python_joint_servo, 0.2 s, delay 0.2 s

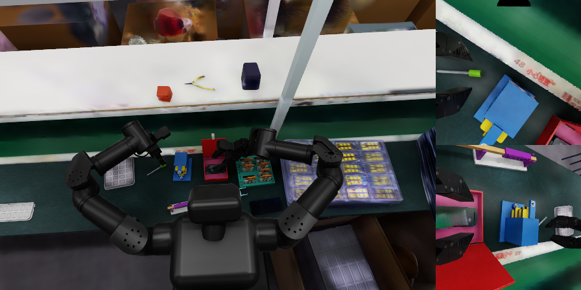R joints -87 -51 102 -114 -58 32 29, 405 -10 99, 0 62 -79, 100 1 1, 58. L joints -95 57 -98 -106 54 77 -35, 448 273 88, 4 -5 -100, -85 -53 0, 48. Camera -108 -19 1274, 47 -1 -89, -6 -100 -2
right.servo_j([-1.512, -0.898, 1.776, -1.995, -1.008, 0.550, 0.505])
right.gripper.move(0.058)
left.servo_j([-1.666, 0.993, -1.704, -1.850, 0.942, 1.350, -0.604])
left.gripper.move(0.048)

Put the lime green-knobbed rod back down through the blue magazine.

right.gripper.move(0.059)
left.servo_j([-1.661, 0.935, -1.811, -1.772, 0.922, 1.258, -0.601])
